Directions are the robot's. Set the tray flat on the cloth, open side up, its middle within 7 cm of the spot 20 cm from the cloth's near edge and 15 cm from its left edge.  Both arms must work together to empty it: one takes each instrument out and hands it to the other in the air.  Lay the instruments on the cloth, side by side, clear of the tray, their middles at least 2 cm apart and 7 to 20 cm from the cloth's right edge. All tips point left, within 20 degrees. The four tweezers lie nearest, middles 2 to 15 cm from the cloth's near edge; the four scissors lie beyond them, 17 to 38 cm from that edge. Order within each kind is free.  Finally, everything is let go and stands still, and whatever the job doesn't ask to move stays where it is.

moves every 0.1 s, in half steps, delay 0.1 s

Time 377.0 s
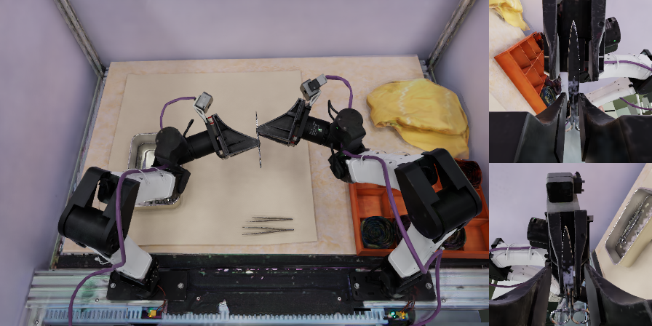C561 R501678371406486530500591541036 L501681364594486531500409459010

R500504500498500500477
R500504500498500500490
R500504500498500500490
R500504500498500500490
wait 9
L500502500498500502514
L500502500498500502508
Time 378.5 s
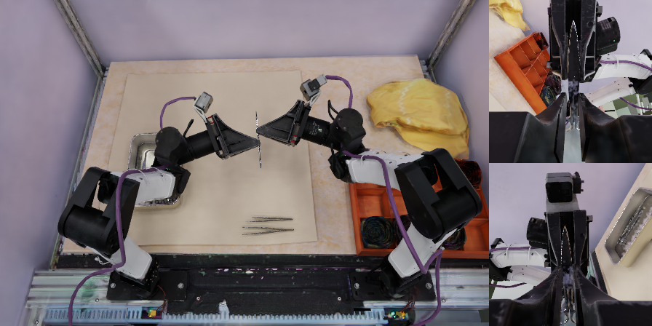C561 R501679371406487530500591541010 L501681364594486531500409458010

L500502500498500500507
hold
hold
hold
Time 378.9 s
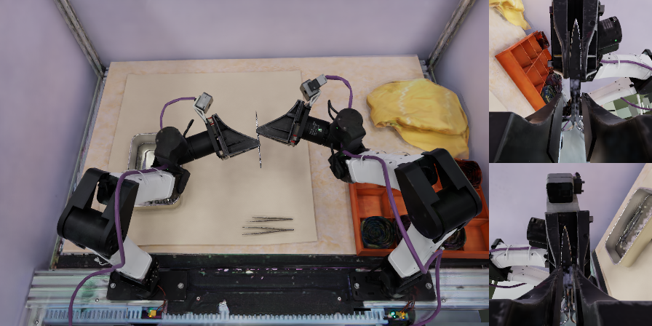C561 R501679371406487530500591541010 L501682364594487531501409459018

hold
R516508503500502496490 L480498501
R532512506502502494490 L460498502
R521534513509506476490 L423506518500486504500
R509552523518510461490 L392510532499474510500
R485570521529506442490 L377520549499456524500
R471576524536504428490 L378534559496444538500
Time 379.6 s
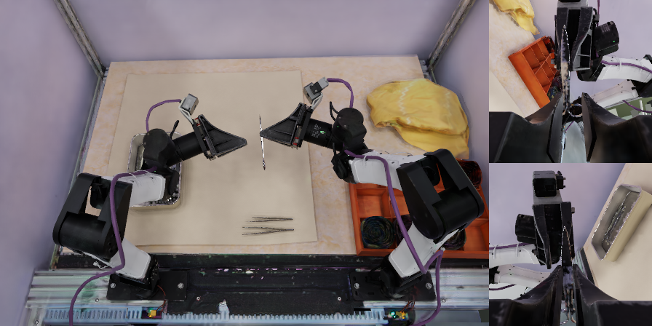C561 R503684373406494533508591540010 L493683366592489537505408461018

R465574522543496420490 L382560559489440551500
R467576514545488414490 L380586561481438561500
R480582505543478412490 L371602557470440570500
R488590499539472412490 L363602550468444576500
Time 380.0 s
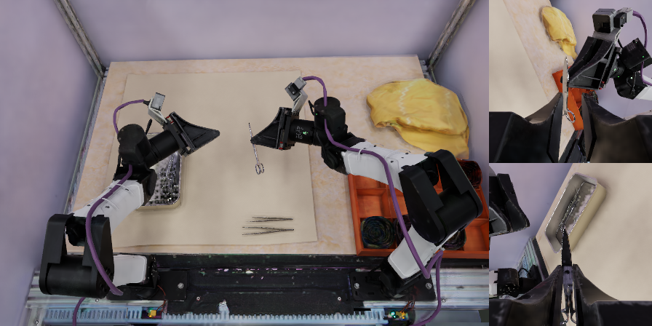C561 R498696376408520534536577553010 L475685373579502561531412463018

R496596494535464414490 L358594532463454584500
R503600486531458414490 L355590512461462586500
R509590478529450415490 L354586490453472587500
R513576475527446419490 L353584472449480587500
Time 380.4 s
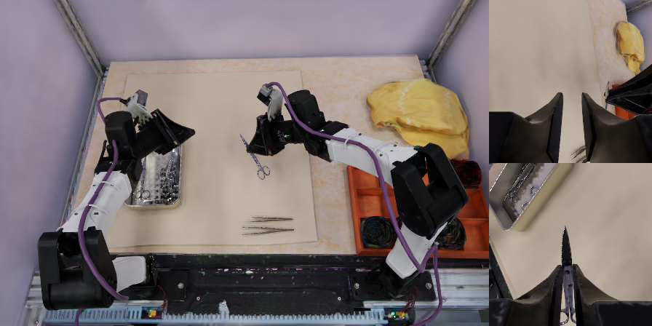C561 R494709375420552528554544572010 L454697381551539577570429490018

R518562473524438425490 L356584454441490587500
R522556471522434427490 L357588442435498584500
R526554467518430431490 L362590426427508580500
R528552466516428433490 L365586416426514574500
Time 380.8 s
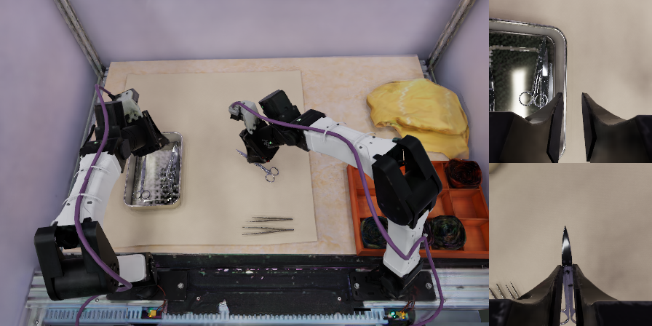C561 R494719373436575517543517589010 L435706379523571567592462508018

R528550464510430438490 L383594417430518562500
R528546468507432446490 L398600422439520551500
R528546474502444458490 L431598442456514534500
R525548477500454466490 L456592461473510520500
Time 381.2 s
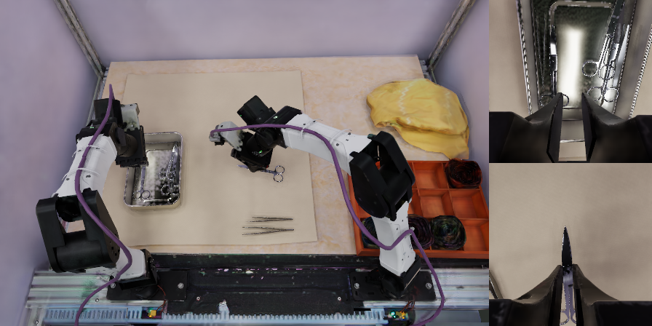C561 R496728369456590506517502599010 L420720370503591541599493508018

R519542485499468478490 L475576475485504509500
R509532490499478488490 L482556493496502506500
R502514494498486496490 L486530505
R500504494498490500490 L485514509
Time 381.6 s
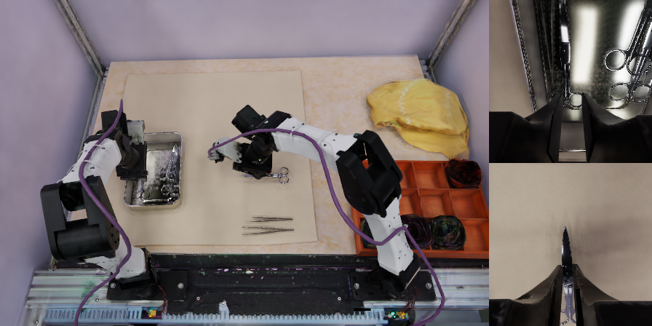C561 R499734367467594501503500600010 L418731365500595532600499504018

R500502494496494500490 L488510505
R500504492496494500490 L490508501
R500502492496494500490 L490510497
R500504492496494500490 L490510495
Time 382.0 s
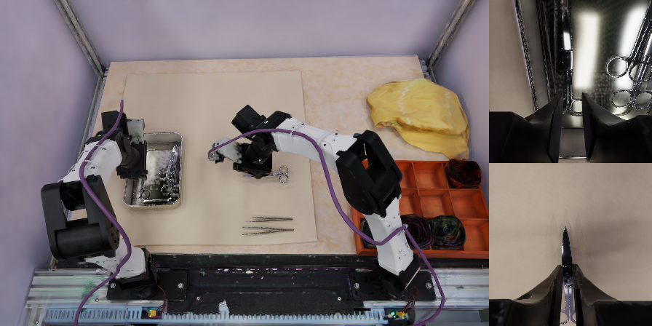C561 R499735367467594501502499600010 L417731366499594535600500504018

R500504492496496500490 L492508496
R500502492 L494506496
R500502492 L498502498
R500502492
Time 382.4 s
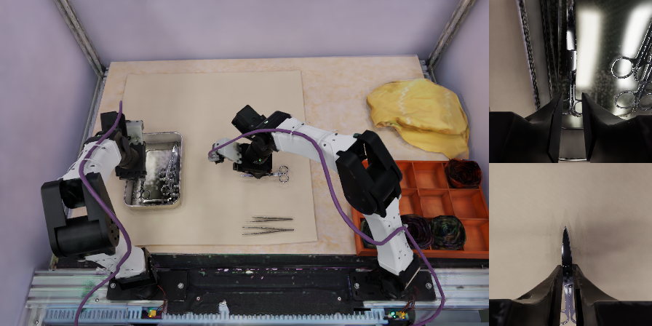C561 R499735368467594501500499600010 L416732366498594533600500505018

R500502492
R498500494
R498498498
hold
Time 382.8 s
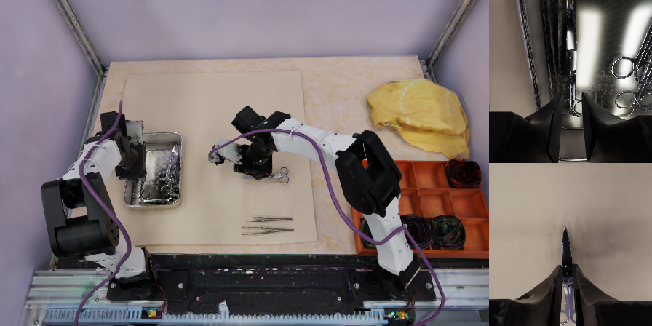C561 R499735367467594499500501600010 L416732366498594533600500505018

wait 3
R498504502 L500510498
R498510502 L500520498
R498512502 L500522498
R498518502 L500522500
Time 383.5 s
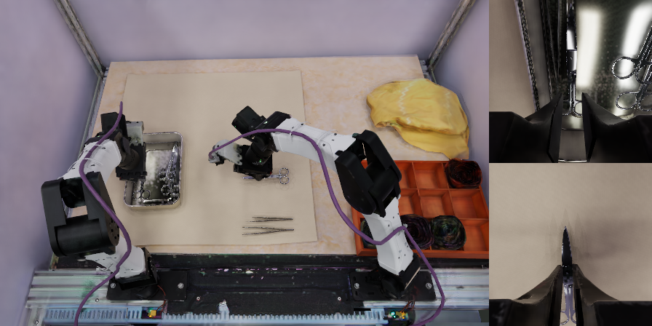C561 R499735366467594499500501600010 L416734365499595532600500505018

R498520502 L500518506
R498522502 L498514508
R500526500 L498516506
R502528498 L500518506
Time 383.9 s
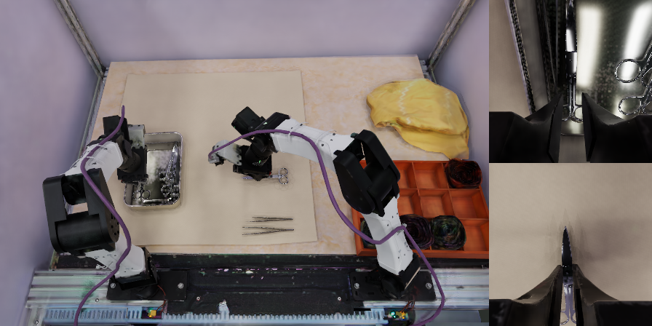C561 R499737367467594499500501600010 L416737365499595532600500505018

R502528498 L500516506
R502522498 L500512506
R500516500 L500506506
R500512500 L500502506
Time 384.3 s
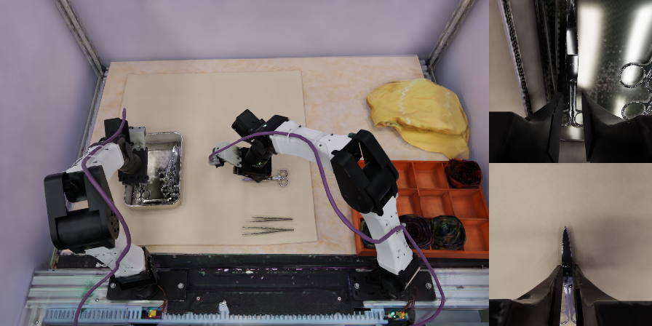C561 R499739367467594499500501600010 L416739365499595532600500505018

R502512500 L500502506
R502512498 L500502504
R502512498
R502510498
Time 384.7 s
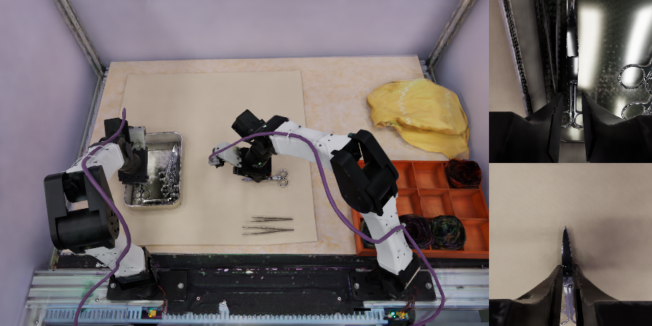C561 R499739367467594499500501600010 L416739365499595532600500505018

R502506500
R504504498
R506504498
R506504496
